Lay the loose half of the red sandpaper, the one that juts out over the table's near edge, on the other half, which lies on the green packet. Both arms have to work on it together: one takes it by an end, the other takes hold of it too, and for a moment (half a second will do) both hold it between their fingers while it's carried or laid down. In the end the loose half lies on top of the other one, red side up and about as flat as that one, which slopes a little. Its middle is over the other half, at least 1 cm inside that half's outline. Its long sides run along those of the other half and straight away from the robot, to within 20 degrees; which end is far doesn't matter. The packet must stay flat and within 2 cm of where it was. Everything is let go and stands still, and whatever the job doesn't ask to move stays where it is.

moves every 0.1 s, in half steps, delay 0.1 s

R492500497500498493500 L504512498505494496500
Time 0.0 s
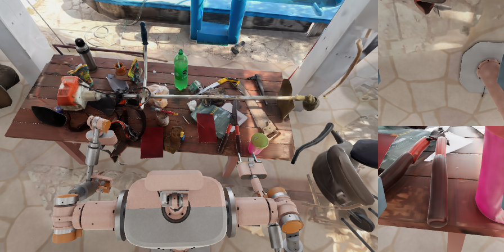C559 R589803382495534594600503505078e609781231 L385807391499600499600501505078e380786331

R488502496501494486500 L507516500512488494500
R491500498502496491500 L504510501508492496500
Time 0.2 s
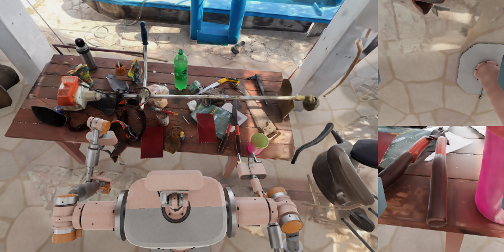C559 R588803382495534594600500506078e609781231 L385809391500600501600500508078e380787329

R490502497503496490500 L503512500509492494500
R484504495502494484500 L506518499513488492500
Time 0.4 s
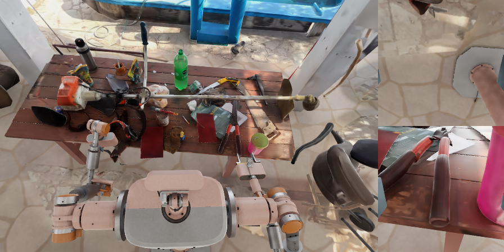C559 R588803382495534594600498507078e609781231 L386810390501600502599498511078e381789327

R479506494500492483500 L507522498515486494500
R484504495501494486500 L507518500512488494500
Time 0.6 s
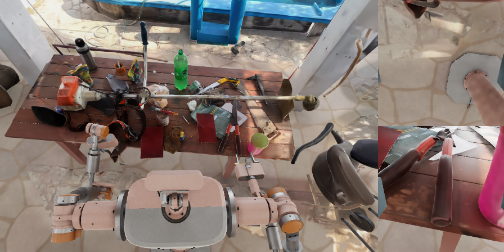C559 R585804381494533594599491509078e608781230 L387813390505600508598494516078e382792322

R484504495502494487500 L507518498512488494500
R481506496502492484500 L507518498515486494500
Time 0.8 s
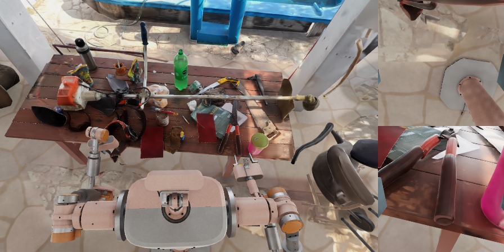C559 R583804381494533594598486511078e607780230 L388815390506599512597491521078e384794318

R481508496500492483500 L508520499516484492500
R485506496501494486500e482502497 L506516499512488494500
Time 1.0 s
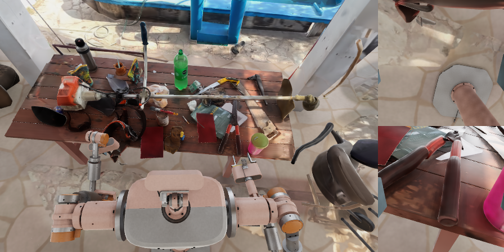C559 R581804380493533594597480514078e607780229 L389818390508598518596487526078e386796313

R484506498502494487500e479500494 L506516499514488495500
R481510496502494487500 L507518500518486493500
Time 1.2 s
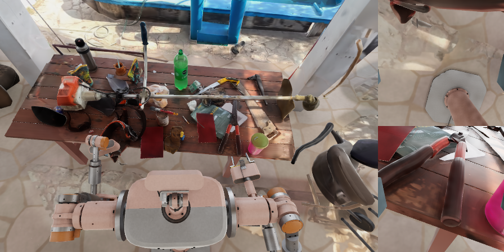C559 R579805380492532594595475516078e605780229 L390820389510597522594484530078e388798308

R479512494502494481500 L508522496516486492500
R485508496501496486500 L504514498511490496500e497510458
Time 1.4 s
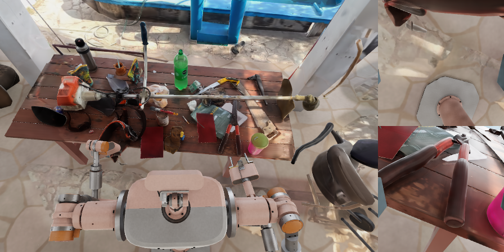C559 R577806379492532595593469518078e603780228 L391823389511595529592479534078e390800302

R484508498501494488500 L504512498514488495500e493508452
R480510497503492482500 L506518499518486493500
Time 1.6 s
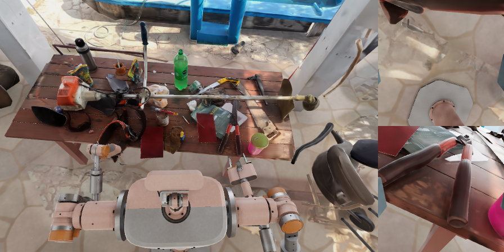C559 R575806379492532595592465519078e602780228 L392825389512594533589475537078e391801296

R478512496503492480500 L508522496518484493500
R487508498501494488500 L504510498510492497500
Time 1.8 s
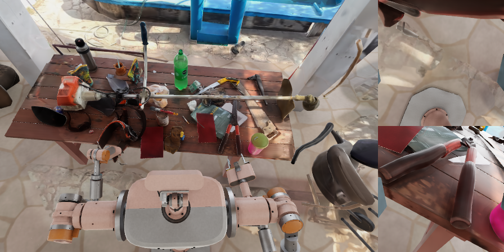C559 R573807378492531595588459522078e601780228 L392827388512591540587471541078e392802290

R487510498501494488495 L504510498511492496495e488502456
R480512497502492481495 L505512504519486494495e489500432
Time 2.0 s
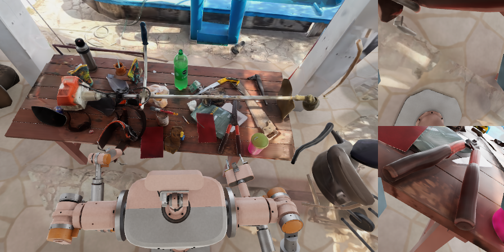C559 R572808378491531595587457523078e601780228 L393829387512590541585469542078e394802286

R475514496502492481500 L506520495519486494500
R475514496502492481500 L508518496520486493500
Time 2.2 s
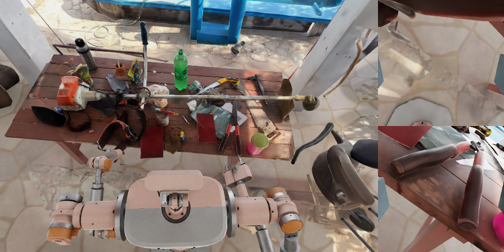C559 R570810377490532594583451525075e601780228 L394830388512587548582464545074e392802279

R477514498503492480500 L511516496519486492500e525492426
R477514498502492481500 L508514496519486492500e503490430
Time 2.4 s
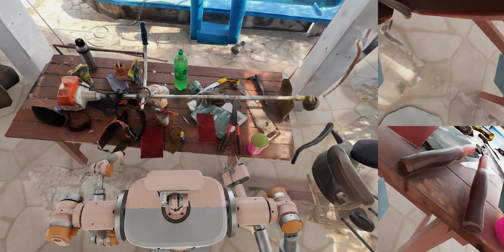C559 R566811377490531594578444527075e599781228 L395833388512582556577456547074e397802269

R477514498502492481500 L508512496520488493500
R477512498503492480500 L509512494522488494500
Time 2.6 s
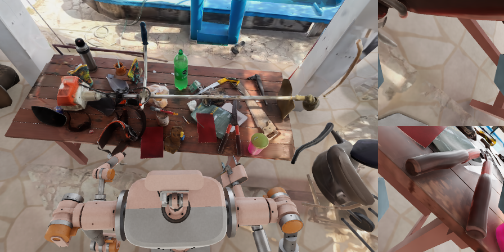C559 R564813376489531594573438529075e598781228 L396835387511577563573450547074e399800262

R477512498503492480500 L511510496520488493500e497482435
R477512498502492481500 L512508494520488490500e480482437
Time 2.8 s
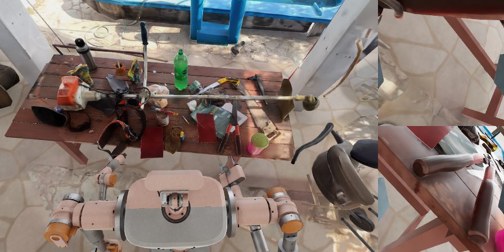C559 R561814376489531594567433530075e596781228 L398836387510571569568444547074e401799255

R477512498503490480500 L513506492523492492500
R478510499503492480500 L510504493520492493500
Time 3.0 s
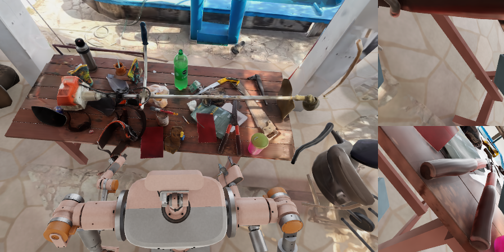C559 R558815376488531594562428532075e595782228 L399837386510565575564438545074e400796248

R477508500503492480500e482502501 L513500492520492490500e495480454
R473506500503490480500 L517494490524492488500e485478454
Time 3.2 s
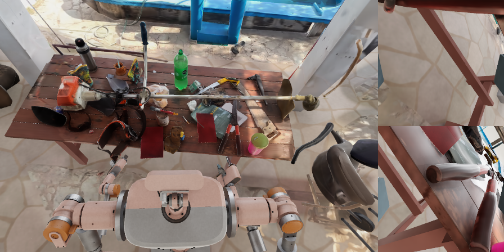C559 R556816376487531594555423533075e594782228 L400838385510559580559432543074e401794243

R478506499502492484500 L517496490522496491500
R480502500500494483495 L517492490517498488495
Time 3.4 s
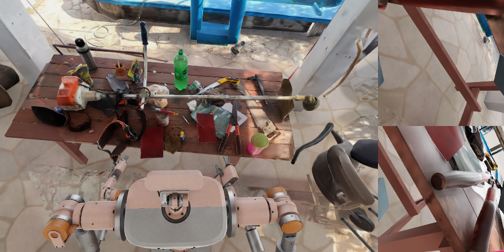C559 R553816376486531594549419534075e592782228 L402838384510552585555426539074e400792238

R480500500502494481495 L518484489518500486495
R478500499503492482500 L520482490518502486500
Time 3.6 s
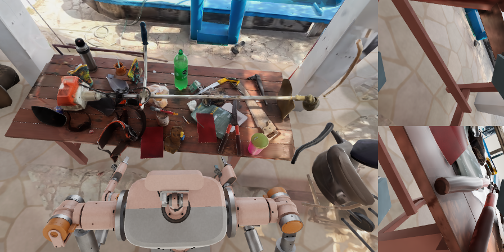C559 R551816376486531594543416534072e591782229 L404837382512546588551421534070e400790235

R486500499501494488500 L513488492512502491500
R476488502500492483500 L521476486515504484500
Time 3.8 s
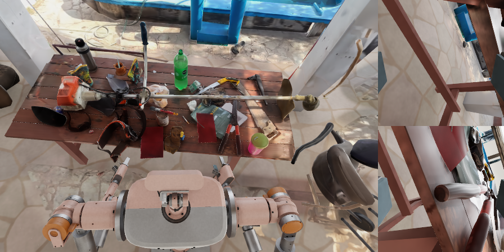C559 R549816375485531594538414534071e591783229 L406836381514540590547417530070e398789232

R462474501503488472500 L534462478520508473500
R450464503506488472500 L542460471517512470500
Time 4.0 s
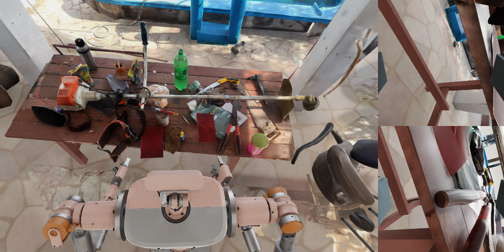C559 R545814375484532593529411535071e590784230 L409833379519533592539411524070e393787230

R448464503505488474500 L544458468513514470500
R446464505503488472500 L544454468510518470500
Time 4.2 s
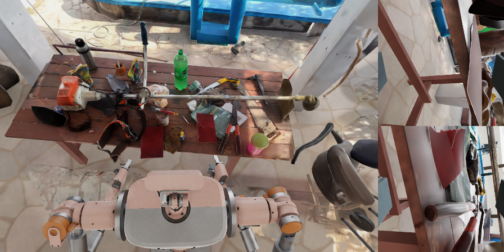C559 R540811376483532593518408535071e589785232 L414829376526526593529406518070e384785228

R445462506504488471500 L545454466507520470500
R448464506504490475500 L541456468503518472500
